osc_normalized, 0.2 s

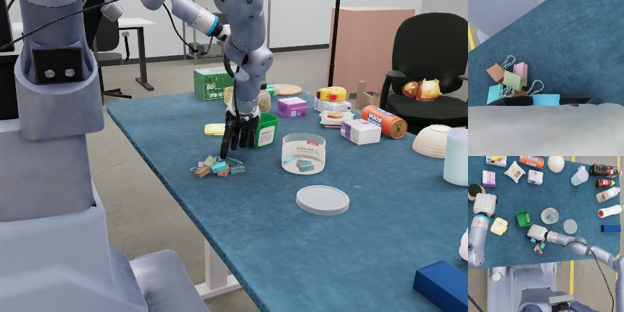R 328 44 13, -61 2 -79, 37 89 -27, 31, tips -19 96 116, -36 122 140, -32 79 89, -45 82 71, -59 81 57. L 476 279 150, -4 -38 -93, 100 -7 -2, 52, tips -3 90 126, 14 134 146, 18 81 91, 33 83 75, 50 82 65. Camera -15 -868 413, 35 86 -38, 93 -38 0

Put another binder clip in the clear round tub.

[0.009, -0.002, 0.018, 0.007, -0.010, -0.010, 0.66, 0.000, 0.000, 0.000, 0.000, 0.000, 0.000, 0.000, 0.000, 0.000, 0.000, 0.000, 0.000, 0.000, 0.000, 0.000, 0.000, 0.000, 0.000, 0.000, 0.000, 0.000, -0.14, 0.000, 0.000, 0.000, 0.000, 0.000, 0.000, 0.000, 0.000, 0.000, 0.000, 0.000, 0.000, 0.000, 0.000, 0.000]
